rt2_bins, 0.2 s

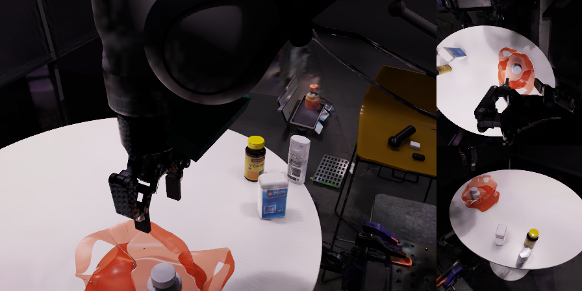R 506 148 226, 0 0 -100, 9 100 0, 70. Camera 273 506 595, 32 -79 -53, -93 -38 0

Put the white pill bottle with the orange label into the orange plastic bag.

0 128 128 128 128 128 128 50
